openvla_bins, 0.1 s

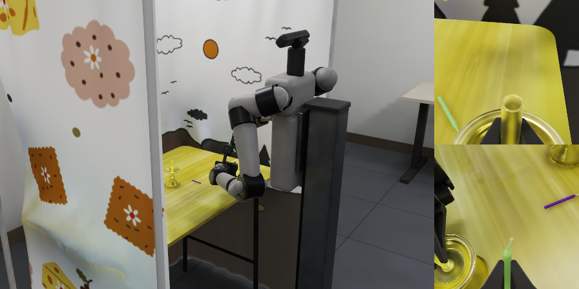R 68 -2 2110, -66 69 -31, -51 -10 86, 3. L 77 104 2040, 49 -5 87, 86 17 -48, 10. Camera 893, 0 -94 -34

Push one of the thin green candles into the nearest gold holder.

131 126 116 124 121 139 0 128 128 128 128 128 128 12
